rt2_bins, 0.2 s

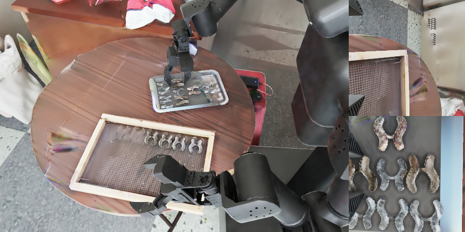R 406 -304 14, 2 -4 -100, 96 27 1, 54. L 480 222 133, 80 -14 -59, -17 -99 2, 108. Camera 347 520 846, 5 -61 -79, -100 -8 0

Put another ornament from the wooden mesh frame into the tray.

0 128 129 128 128 128 128 99 128 128 128 128 128 128 0
